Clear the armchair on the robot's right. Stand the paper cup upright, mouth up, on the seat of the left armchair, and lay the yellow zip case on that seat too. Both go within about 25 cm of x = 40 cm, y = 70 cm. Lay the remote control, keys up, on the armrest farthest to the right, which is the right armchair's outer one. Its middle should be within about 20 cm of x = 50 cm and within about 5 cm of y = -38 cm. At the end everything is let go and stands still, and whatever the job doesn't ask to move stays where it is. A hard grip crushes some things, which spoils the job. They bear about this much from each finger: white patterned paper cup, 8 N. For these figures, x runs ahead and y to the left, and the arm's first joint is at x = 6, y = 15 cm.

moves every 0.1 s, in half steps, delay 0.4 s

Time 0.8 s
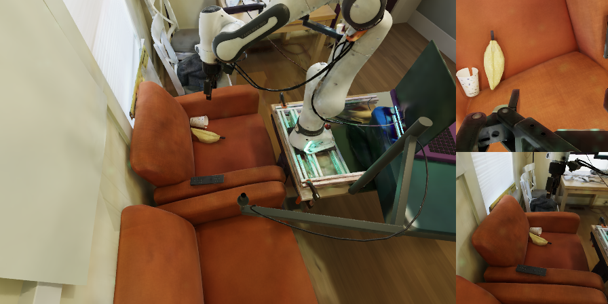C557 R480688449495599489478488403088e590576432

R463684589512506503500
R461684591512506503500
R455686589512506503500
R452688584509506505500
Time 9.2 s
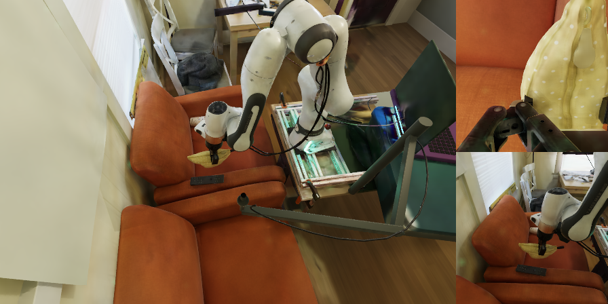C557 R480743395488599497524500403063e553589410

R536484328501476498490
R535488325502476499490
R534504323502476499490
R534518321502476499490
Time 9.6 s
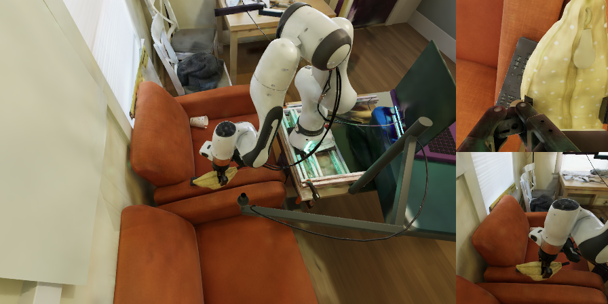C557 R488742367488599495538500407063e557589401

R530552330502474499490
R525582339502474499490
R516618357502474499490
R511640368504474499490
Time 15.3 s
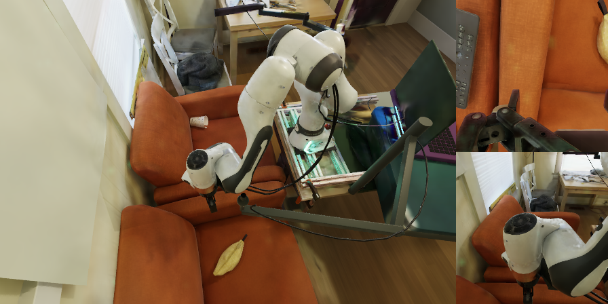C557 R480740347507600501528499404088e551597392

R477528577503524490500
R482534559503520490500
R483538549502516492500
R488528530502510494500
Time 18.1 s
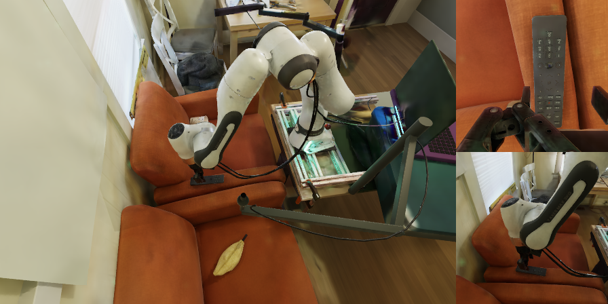C557 R472750379522598500496501400068e539602400

R501536498496494505500
R498528499496494505500
R496518501496494505500
R491510502496494505500
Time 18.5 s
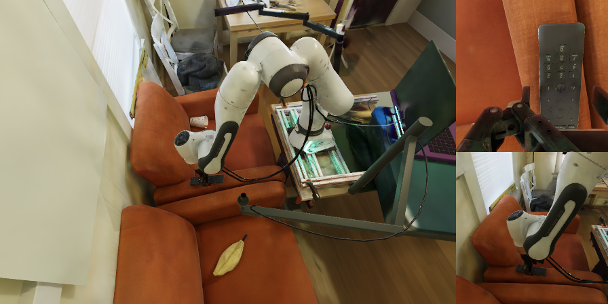C557 R476763380524597499496500400068e534609399

R491506502496494505500
R491504502496494505500
R491504502496494505500
R491504502496494505500
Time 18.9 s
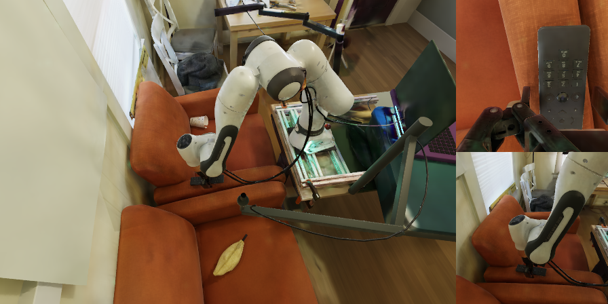C557 R478767379524597499496500400068e533611398

R495504503497496503500
R499504504
hold
hold
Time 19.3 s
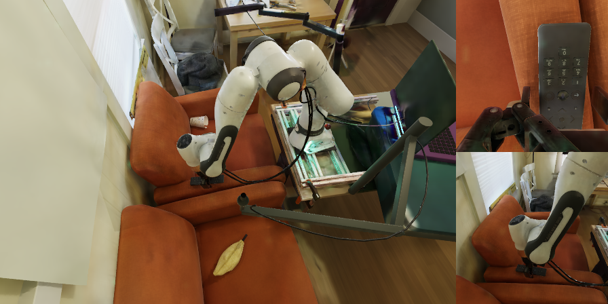C557 R477767379523597498497499400068e533611398

hold
hold
hold
hold
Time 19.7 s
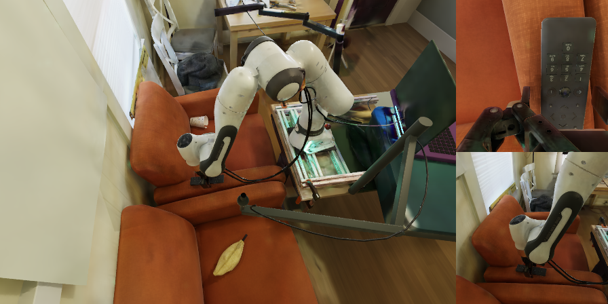C557 R476768380522598498498498400068e533611398

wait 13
R500500500502500501460
R500500500502500501460
R500500500502500501460
R500500500502500501460
R500500500502500501460
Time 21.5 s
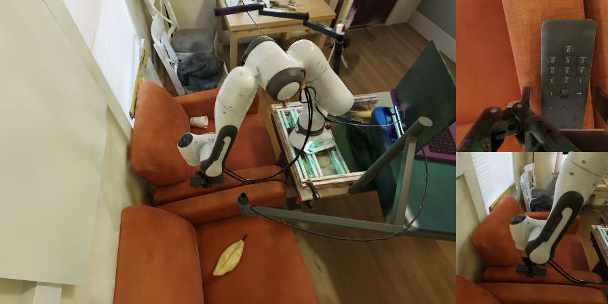C557 R476767380522598498498498400067e533611398

R500500500502500501460
R500500500502500501460
hold
hold
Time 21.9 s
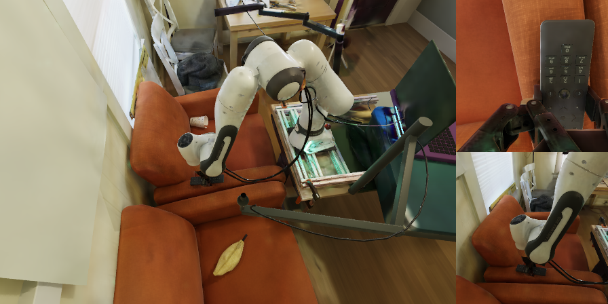C557 R476767380522598498498498400046e533611398

hold
hold
hold
hold
hold
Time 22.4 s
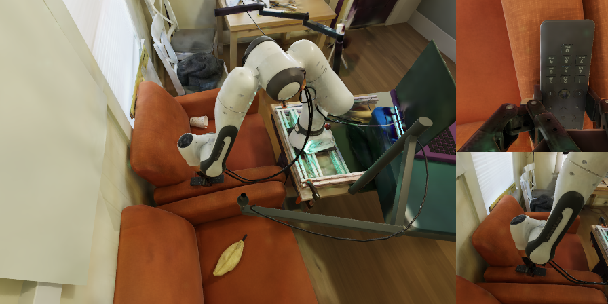C557 R477767379522598498498498400046e533611398

hold
hold
R495468503
R493438502
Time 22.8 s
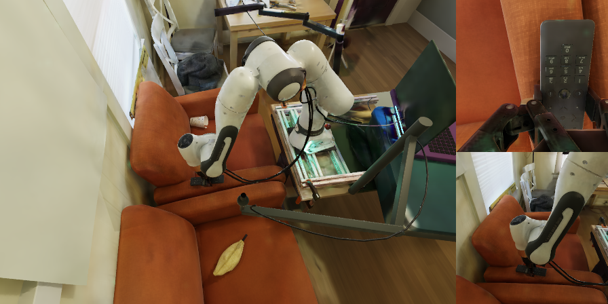C557 R477767379522598498498498400046e533611398

R491402533
R493376562499498498490
R500394614499496498490
R506424653497494497490
R512456677495492496490
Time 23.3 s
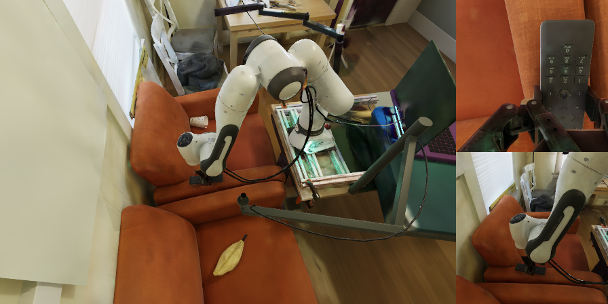C557 R475764380520598499498499400046e534609399

R513478688495490496490
R509486687495490496490
R503488679496488499490
R498486674496488501490
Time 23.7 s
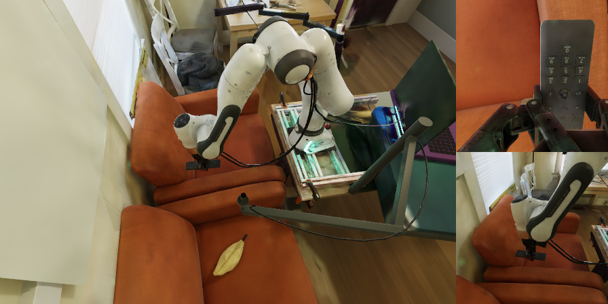C557 R472751397519598500498501400046e540600406

R496486673496488501490
R495486673495488503490
R492488676495488503490
R489492677495486503490
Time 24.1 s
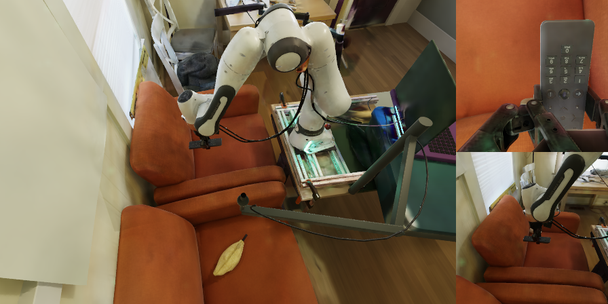C557 R473749427520598501500501400046e539597416

R488496681495486503490
R488506681496486501490
R489514684496488499490
R491518684496488499490
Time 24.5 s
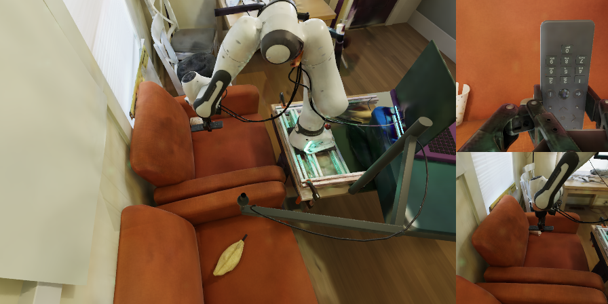C557 R474747455519598502503501400046e538597426

R491522686496486499490
R491522686496486499490
R490522688496488499490
R488524681494488498490
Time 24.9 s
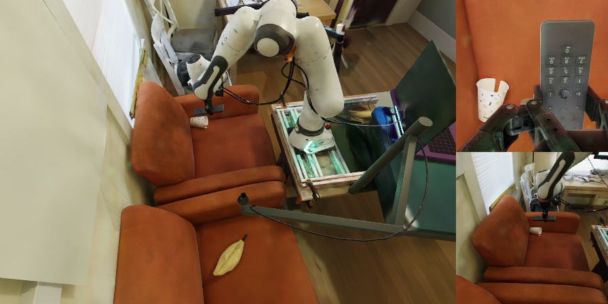C557 R475746482516599502506501400046e537599436

R486526674494488498490
R482540657494488498490
R477552639494490498490
R473572607492490500490
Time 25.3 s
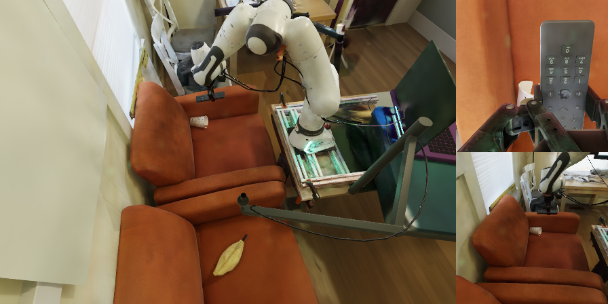C557 R477747511515599504509503400046e534606448

R470588581492492500490
R470592550491494502490
R471588531489494501490
R473572515489494503490
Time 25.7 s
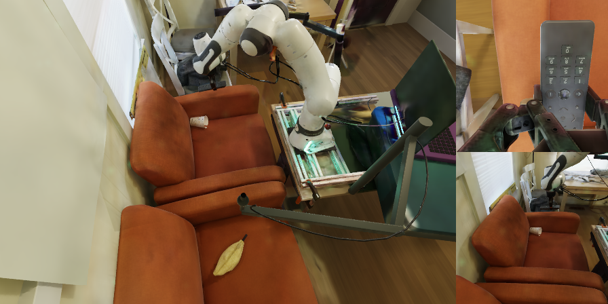C557 R478749535516598506511504401046e532615458

R475558508490496506490
R478544504490496506490
R479536502490498506490
R481526503490498508490
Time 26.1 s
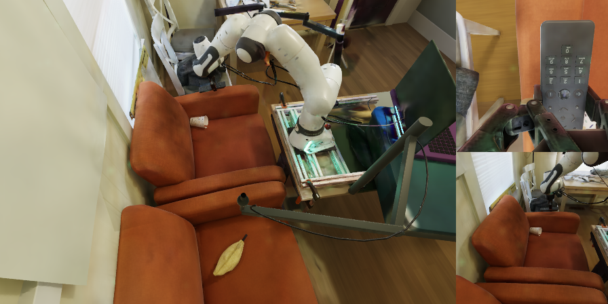C557 R477760543518598507513504401046e528626464

R481520503490498508490
R482518504490498508490
R485516502490498508490
R485516500490498506490
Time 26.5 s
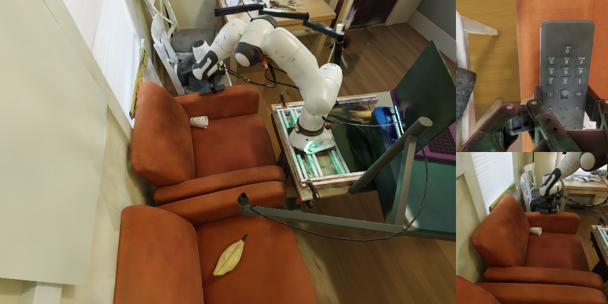C557 R476765543519598506514504401046e527631466

R485516500490498506490
R487514501491498504490
R494510500493498502490
R496504501
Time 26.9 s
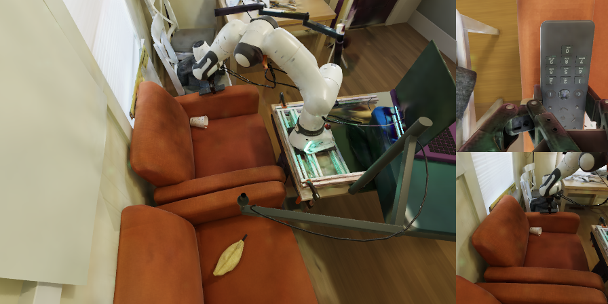C557 R476765544518598506513504401046e527632466

hold
R499498498
R499498496
R501498496
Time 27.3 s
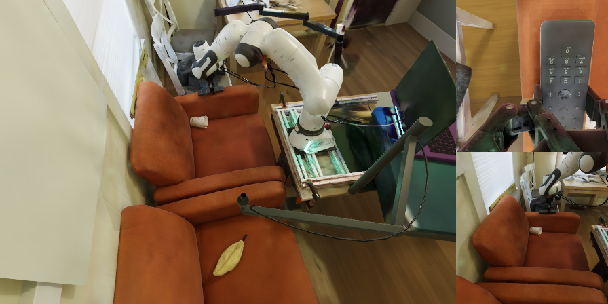C557 R474767544516599502514500401046e528634468

R502498499
R504498499
R504498499
R504498499
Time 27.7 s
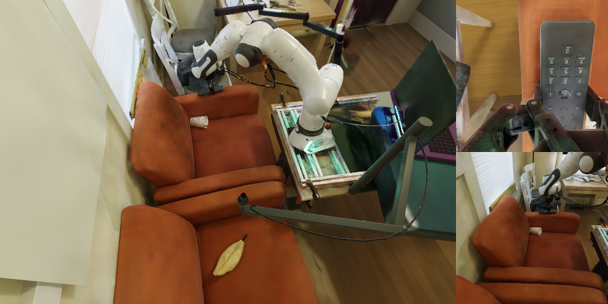C557 R474767544516599502514499401046e528634469

R504498499
R504498499
R504498499
R504498499
R504498499
R502498499
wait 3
R502496501502500501535
R502496501502500501535
R500496500502500501535
R500498500502500501527
R500502500500500500518
R500504500500500500509
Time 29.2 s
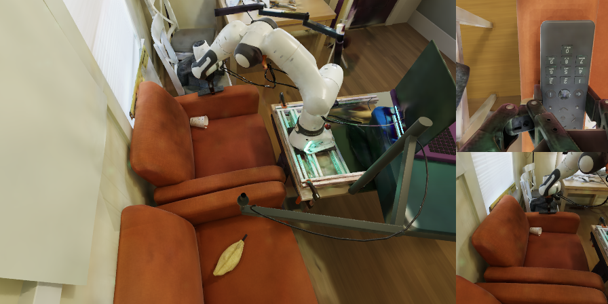C557 R474767544516599502514499401049e528634468

R500506500
R499504502
R499504502
R498504501
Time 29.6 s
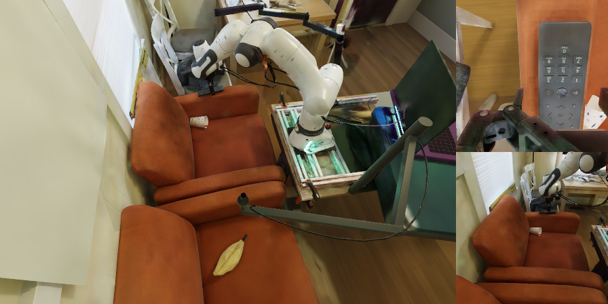C557 R474766543516599502515500401080e528633468

R498504501
R498504501
R498504501
R494474500
R490444499
R482420460510502509500
R479406418517504515500
R483430363527506522500
R492458322532508527500
R489514319537508531500
R484556336539508533500
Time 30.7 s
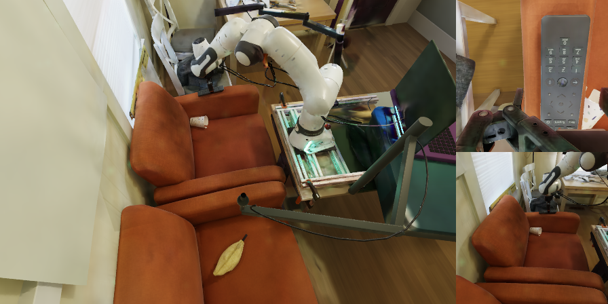C557 R471762543513599505515503401081e528630465

R471592378539510533500
R456616418539510533500
R444624454537510531500
R435626472538510529500
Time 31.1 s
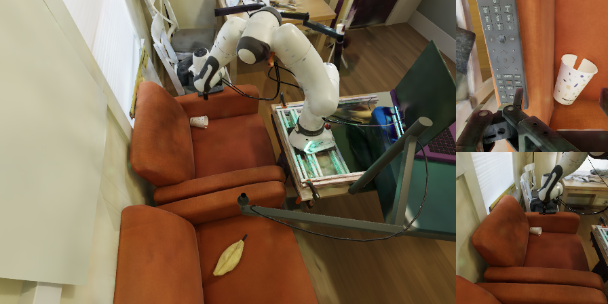C557 R463758521496597522510522403081e526618449

R434622490533508523500
R433616503528504520500
R446602523519502515500
R460590541511500511500
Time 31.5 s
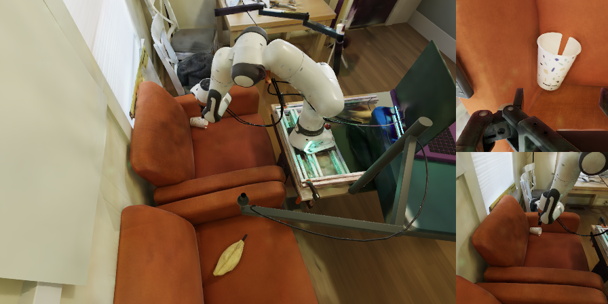C557 R458773503482590539501540408081e518629433

R472572550507502506500
R478558550505502505500
R480540536
R482528522
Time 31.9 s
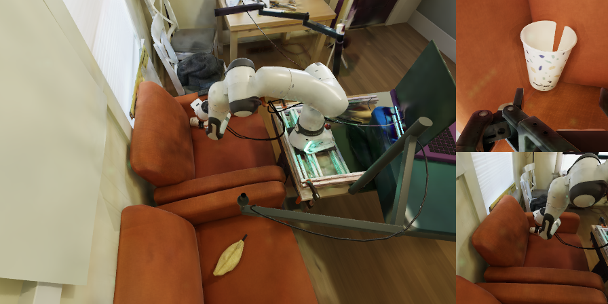C557 R452788501476583550495550414081e513651421

R484518512
R486512507
R490510508
R492510508
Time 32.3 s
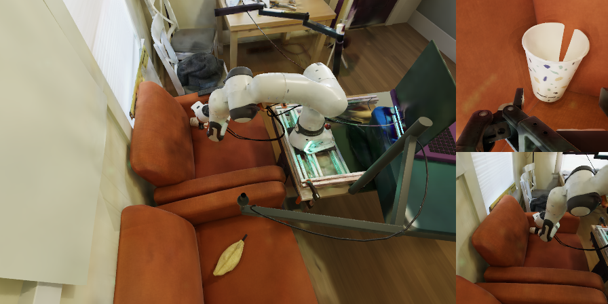C557 R451795506475582552495553415081e512661423

R494510507
R498510506
R499506504
hold
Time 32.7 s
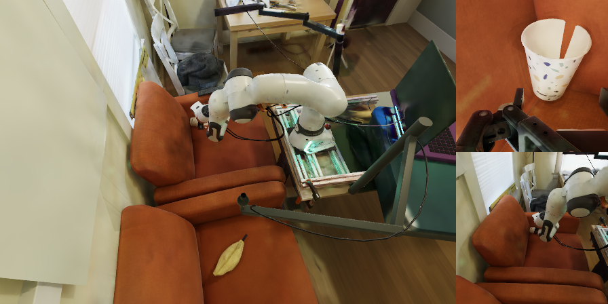C557 R450796506474581552495553415081e512663423

hold
hold
hold
hold
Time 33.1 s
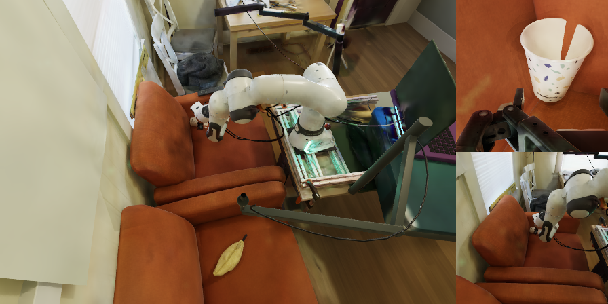C557 R449797507473581552493553415081e512665424

hold
R497516510496502499500
R491530518
R484546529494502500500
R480558534494500500500
R478566534493498502500
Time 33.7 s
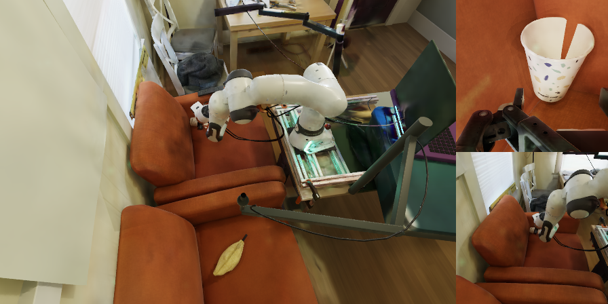C557 R449798508474581552493553415081e513665425

R475568531495496503500
R475562524
R474556518
R477544510
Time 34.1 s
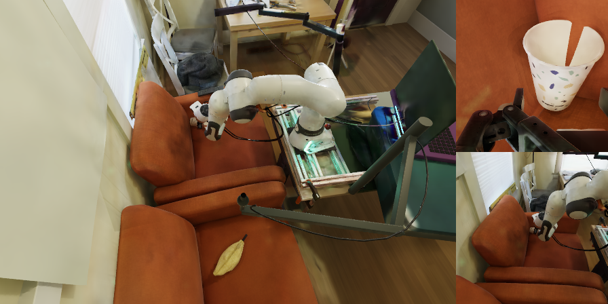C557 R448802512476582551491551414081e513669428

R478534506
R481526507
R483520508
R487514509
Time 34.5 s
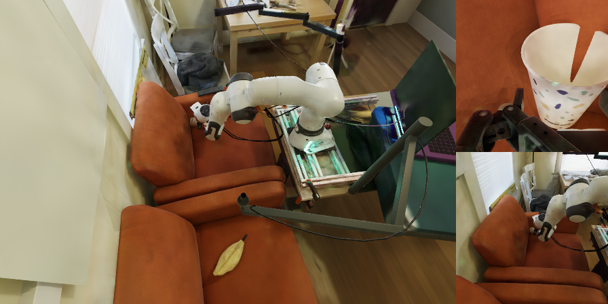C557 R446810516475583550491550414081e515677434

R490510508
R493506504
R495506505
R495504503
